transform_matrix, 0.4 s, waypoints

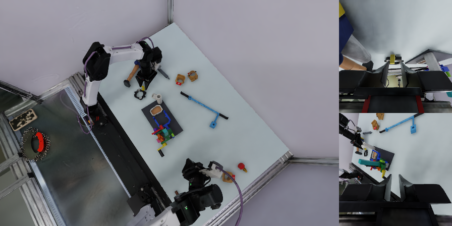R 280 -243 191, 59 57 -58, 34 -82 -46, 22. L 333 262 41, -20 -20 -96, 37 -92 12, 36. Camera 217 -169 955, 15 21 -97, 81 -59 0
right matrix: 0.732 0.344 0.588 0.280 -0.070 -0.820 0.568 -0.243 0.678 -0.457 -0.576 0.191; gripper: 0.022
left matrix: 0.910 0.365 -0.198 0.333 0.327 -0.923 -0.202 0.262 -0.256 0.119 -0.959 0.041; gripper: 0.036

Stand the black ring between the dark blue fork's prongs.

right matrix: 0.731 0.345 0.589 0.280 -0.070 -0.820 0.567 -0.243 0.679 -0.456 -0.575 0.191; gripper: 0.023
left matrix: 0.920 0.345 -0.186 0.334 0.316 -0.933 -0.172 0.269 -0.233 0.100 -0.967 0.033
